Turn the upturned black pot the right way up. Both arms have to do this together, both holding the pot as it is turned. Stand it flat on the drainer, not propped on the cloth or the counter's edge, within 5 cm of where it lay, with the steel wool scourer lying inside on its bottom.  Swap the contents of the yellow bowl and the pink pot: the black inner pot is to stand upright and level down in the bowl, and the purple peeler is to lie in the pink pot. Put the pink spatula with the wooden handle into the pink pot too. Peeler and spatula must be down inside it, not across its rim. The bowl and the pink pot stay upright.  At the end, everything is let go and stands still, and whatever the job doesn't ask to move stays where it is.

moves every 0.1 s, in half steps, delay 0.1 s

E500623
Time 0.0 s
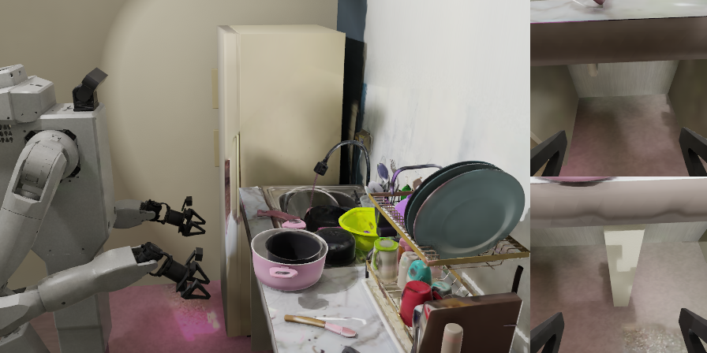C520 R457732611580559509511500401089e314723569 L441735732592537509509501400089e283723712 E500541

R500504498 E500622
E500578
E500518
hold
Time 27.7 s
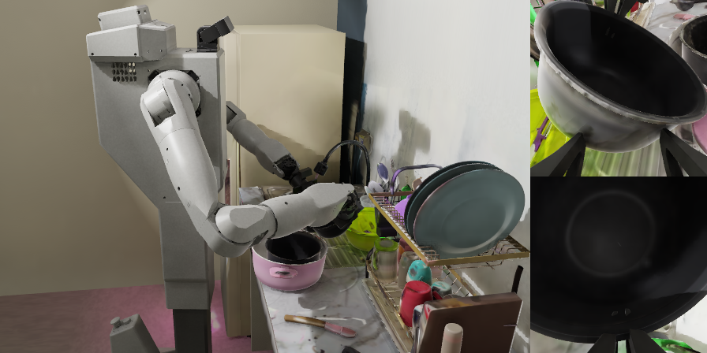C520 R570692652518569571575444535006e477650543 L549693684545538419411517459058e455641806 E500562

R486518512500490504500 L516494486483492528500
R488528512500490504500 L516502484483492530500
R488534512500488506500 L516510482483494530500
R492546512498490506500 L522520484487494524500e505534470
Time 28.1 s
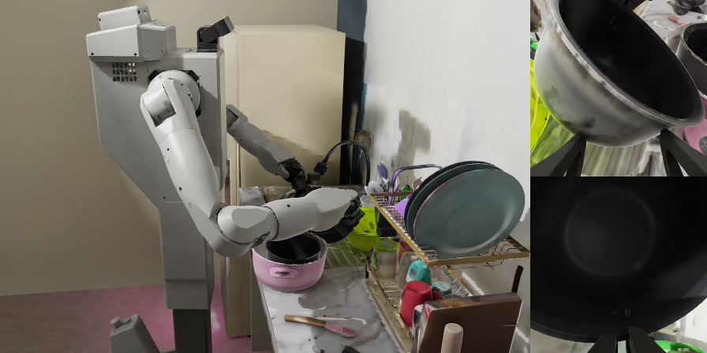C520 R570696650515570570575446539006e478650544 L549698683538543418411493455058e456643804 E500562

R498548514500490504500 L524526484488492520500e505536466
R496550518500490504500 L520532482492492514500
R490554520498490506500 L512534482494494510500
R486548524498492508500 L512528488496496504500
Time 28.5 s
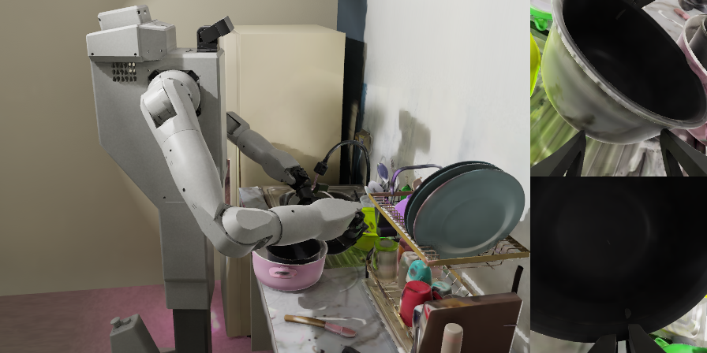C520 R572709648511573568575449542006e480653548 L551709681532548418417473452058e458650798 E500562

R487542526498492508500 L512520492494496500500
R479534532498492510500 L506516496494496496500
R473530535498492512500e507518534 L500512500496496492500
R467524537498492514500e505518530 L494506502494496490500
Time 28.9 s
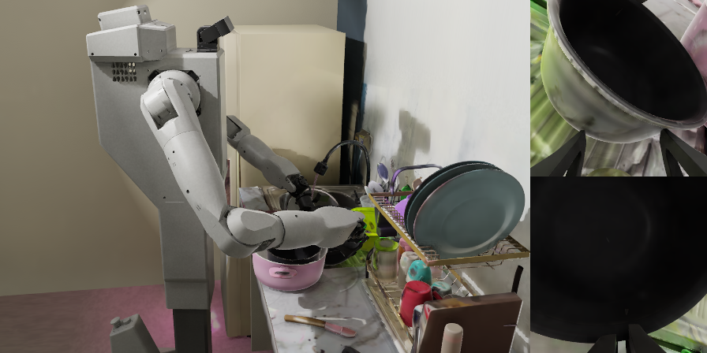C520 R572719649507576565577455545006e482655552 L550718681530551419419470450058e458653795 E500562

R463522539498492514500 L494504506496496490500e478504500
R463530531500492512500 L498510504496496492500
R466536523500494510500 L498514500496496494500
R476524508500494506500 L504502500496496492500
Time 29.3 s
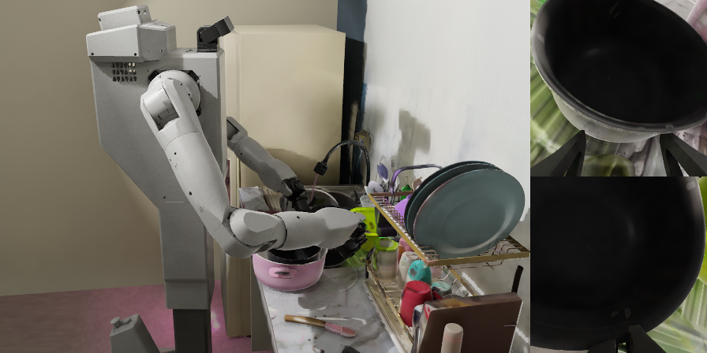C520 R571721652503577564578459546006e483657555 L547721683532550420418471450058e455654795 E500562

R478518500498494506500 L504500506498496494500
R480516496498494506500 L502500508498496494500
R480516498498494506500 L502500508
R484514494498496504500 L502502512
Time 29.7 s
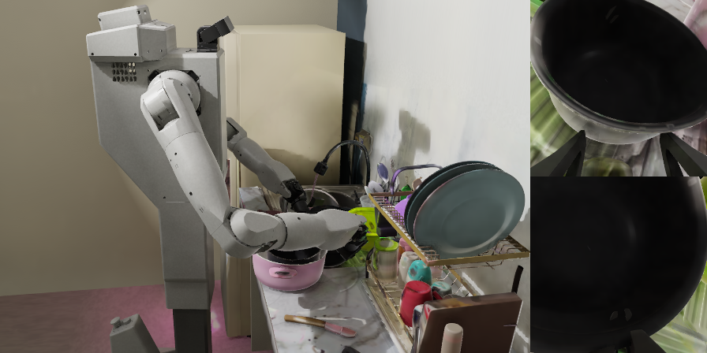C520 R571722652501576565578458546006e483658556 L547722682533548418418471450058e454655795 E500562

R488512488496496504500 L500504516
R492512484496496504500 L498504518
R494512482496498504500 L498504518
R498508484 L500504516
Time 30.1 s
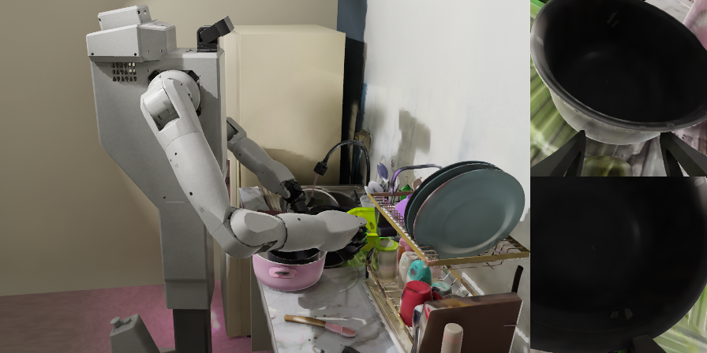C520 R570724652499575566578459548006e483658556 L547722683534547418418472450058e454654795 E500562

R500504486 L500502514
R502504486 L500502512
R502504486 L500502512
R502504486 L500502512
R502502486 L500502510
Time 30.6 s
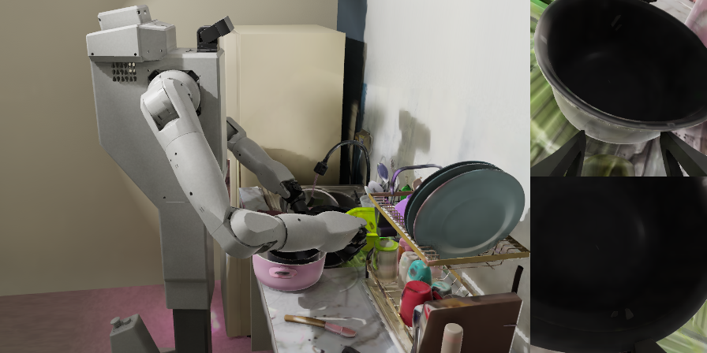C520 R569724652498576565578460548006e483658556 L547722683535546418418472450058e453654795 E500562

R502500488 L498502506
R504498490 L498502504
R506496492
R506494494
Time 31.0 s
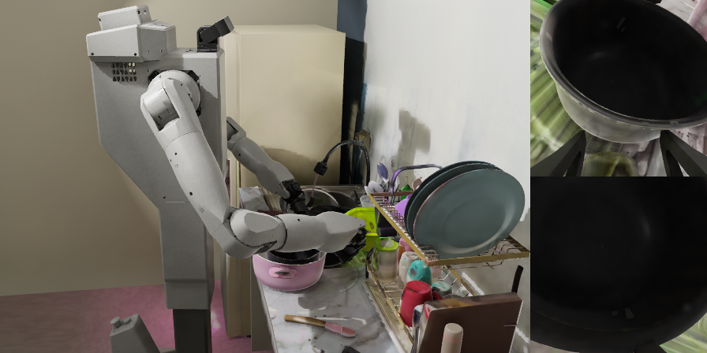C520 R569725651497576565578461549006e483658556 L547722684535546419418473449058e453654796 E500562

R506494496
R506494496
R506494498
R504494500
R502494500
R502496500
R502496500 L500496500
R500496500
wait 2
R500496500 L500496500
L500496500
hold
L500496500
hold
R502486484500500500522 L496484516500502500486
R503474468500500500522 L493470532500502500486
R505450466500500500513 L507452532514508498494
R508428476 L524442521528514495500
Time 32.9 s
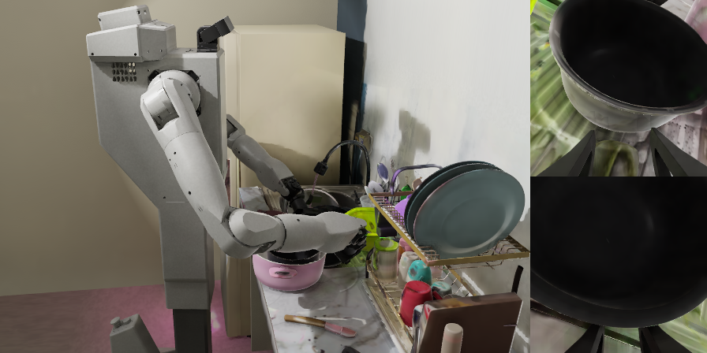C520 R568723647497576564578462549026e482656554 L546720688534548419418474449044e453651798 E500562

R498410492 L542428507532518493500
R488404500500502500500 L556416501530518489500
R472416503500506502500 L554432503528516491500
R462430499498510504500 L548446503526516493500
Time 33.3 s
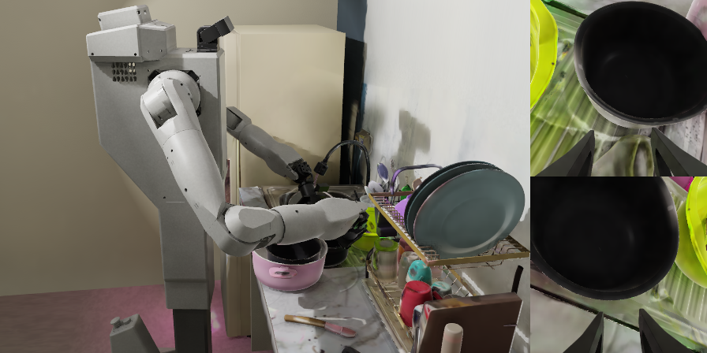C520 R567707646498576565579462548027e481652547 L553709691527564428412487455044e461645801 E500562

R462444497498510504500 L542458501522512496500
R452452495498510506500 L546464501520512496500e546492485
R444454495498512506500 L550470501520512494500
R444456495498510506500 L550476501520510494500
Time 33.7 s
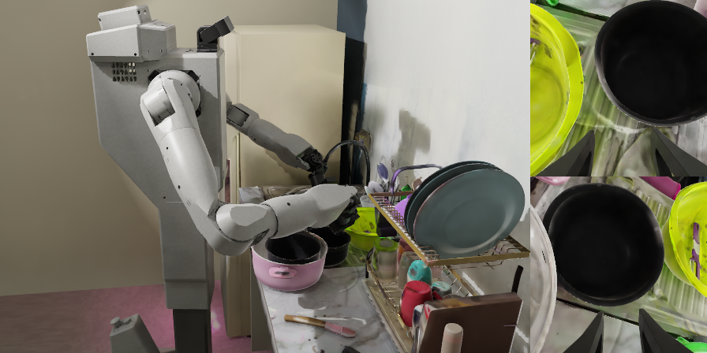C520 R559695646501577564584465542027e477648540 L560704693522575437407496463044e470642800 E500562

R440466487498512508500 L552478503522512496500
R436470483500516508500 L558478503522512496500
R436480481498516508500 L560476503520510494500
R431492475496516510500 L560478503520512494500
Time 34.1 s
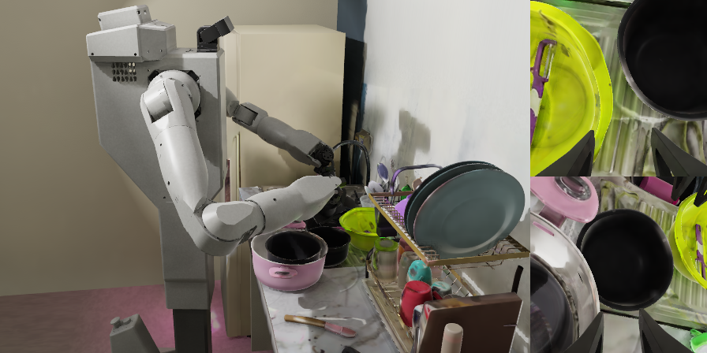C520 R548688644503578563589469533027e469644533 L569703694519584448404503471044e480640796 E500562

R429494475498516510500 L562486505522512496500
R431496475498516508500 L564488505520510496500
R429502469498516508500 L566482501520510494500
R427504470498516510500 L564484503522512494500
